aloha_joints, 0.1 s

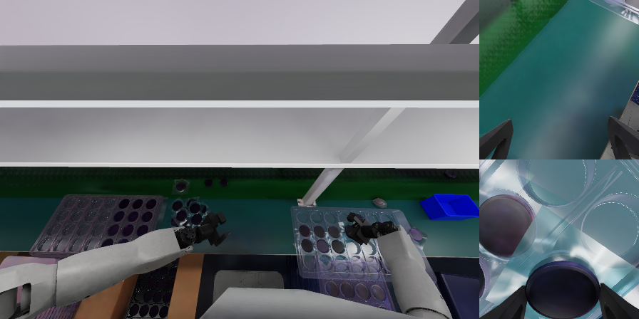R joints 9 -24 -15 63 38 -9 58, 367 -530 47, 20 20 -96, 70 -71 0, 63. L joints 20 61 -80 -105 40 7 -4, 350 143 194, 41 -59 -70, -82 -58 0, 84. Torso joints -30. Base. Camera 164 59 1012, 56 2 -83, 2 -100 -1
[0.350, 1.062, -1.391, -1.834, 0.706, 0.126, -0.071, 0.93, 0.158, -0.424, -0.256, 1.093, 0.655, -0.149, 1.013, 0.69, -0.030, 0.000, 0.000, 0.000]

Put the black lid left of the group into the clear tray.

[0.350, 1.062, -1.391, -1.834, 0.706, 0.126, -0.071, 0.94, 0.151, -0.424, -0.254, 1.076, 0.655, -0.139, 1.007, 0.55, -0.030, 0.000, 0.000, 0.000]
